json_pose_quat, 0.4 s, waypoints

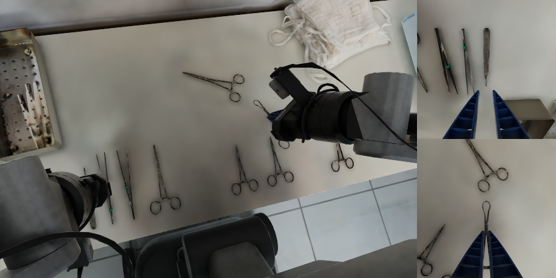R 305 -133 64, 30 17 -94, 54 -84 2, 7. L 241 299 78, 13 0 -99, -2 100 -1, 21. Camera 191 172 703, 14 -22 -97, -23 -96 18
{"right": {"position": [0.305, -0.133, 0.064], "rotation": [0.040, -0.944, -0.279, -0.170], "gripper": 0.007}, "left": {"position": [0.241, 0.299, 0.078], "rotation": [0.067, -0.008, 0.998, -0.002], "gripper": 0.021}}

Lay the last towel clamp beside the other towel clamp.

{"right": {"position": [0.232, -0.219, 0.049], "rotation": [0.001, -0.984, -0.032, -0.176], "gripper": 0.000}, "left": {"gripper": 0.022}}
